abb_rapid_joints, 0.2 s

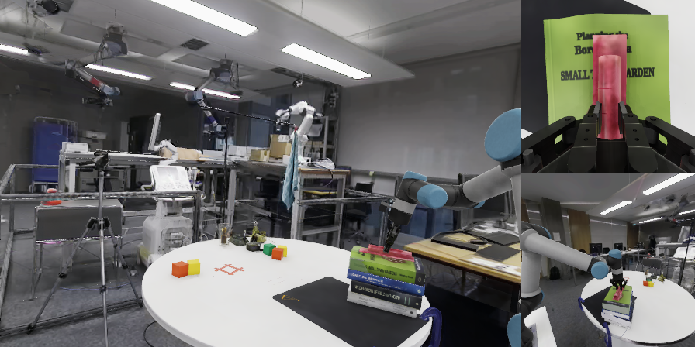R joints -218 -73 100 -124 -78 -61, 588 -228 212, 22 9 -97, 40 -92 1, 18. Camera 74 917 530, 74 -67 -6, -66 -75 7
MoveAbsJ [-218.3,-73.0,99.8,-123.8,-78.0,-61.1], vmax, fine, tool0;
g_MoveTo 17.6;

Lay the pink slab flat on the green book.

MoveAbsJ [-218.3,-72.0,100.6,-125.3,-78.0,-61.0], vmax, fine, tool0;
g_MoveTo 0.0;
